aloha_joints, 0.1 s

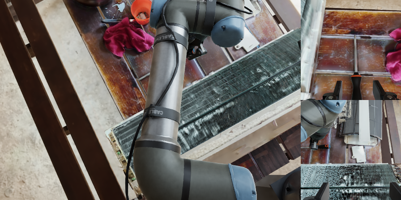R joints -74 -55 -111 -79 83 14, 374 -373 412, 46 -1 -89, -1 -100 1, 88. L joints -127 -145 -42 -103 112 228, 581 -165 103, -1 51 -86, 100 2 0, 48. Camera 293 88 1109, 18 -10 -98, -49 -87 0
[-2.208, -2.525, -0.733, -1.798, 1.958, 3.974, 0.55, -1.292, -0.958, -1.936, -1.378, 1.453, 0.250, 1.00]

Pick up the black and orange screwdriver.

[-2.207, -2.538, -0.773, -1.745, 1.958, 3.975, 0.56, -1.292, -0.958, -1.936, -1.378, 1.453, 0.250, 1.00]
